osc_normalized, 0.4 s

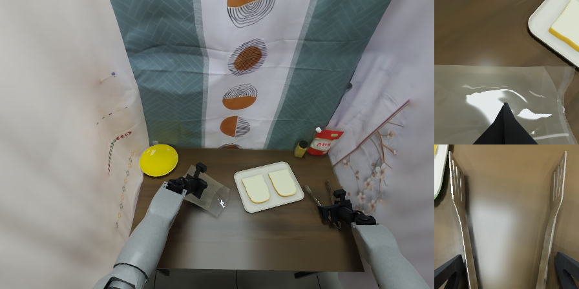R 522 -473 20, 67 16 -73, 24 -97 0, 89. L 596 109 95, 46 -51 -73, -62 -77 15, 0. Base. Camera 159 59 1003, 59 -1 -81, -1 -100 1

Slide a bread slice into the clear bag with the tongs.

[0.000, 0.012, -0.007, 0.004, 0.000, -0.004, -0.21, 0.000, 0.000, 0.000, 0.000, 0.000, 0.000, 1.00, 0.000, 0.000, 0.000]
